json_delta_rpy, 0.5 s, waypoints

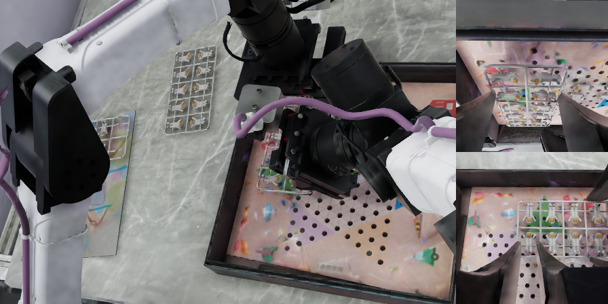R 264 47 69, 2 86 -51, 100 -2 2, 19. L 358 71 50, -1 -1 -100, -5 -100 1, 76. Camera 2 -200 718, 36 44 -82, 21 -90 -39

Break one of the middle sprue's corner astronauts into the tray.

{"right": {"position": {"x": -1.4, "y": -2.1, "z": -13.9}, "rotation": {"roll": -1.1, "pitch": 1.7, "yaw": 0.0}, "grip": 0.21}, "left": {"position": {"x": -0.5, "y": 0.3, "z": 0.4}, "rotation": {"roll": 0.1, "pitch": 0.1, "yaw": 0.0}, "grip": 0.41}}
